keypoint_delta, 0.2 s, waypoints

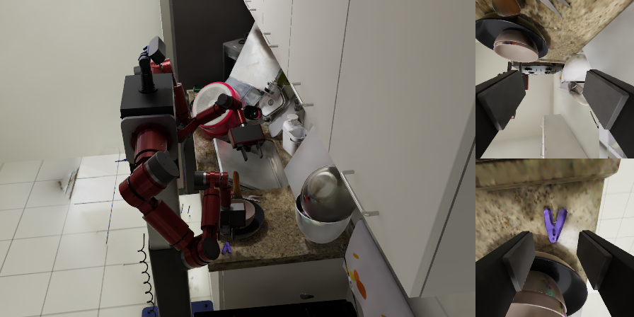R -46 1243 1283, 0 100 0, -100 0 -7, 45. L 69 1125 1665, 27 48 -83, 95 1 32, 61. Camera 1459, 0 56 83, 100 0 0

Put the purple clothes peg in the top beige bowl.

R501506500505499500496499501 L500500500496500499504500502
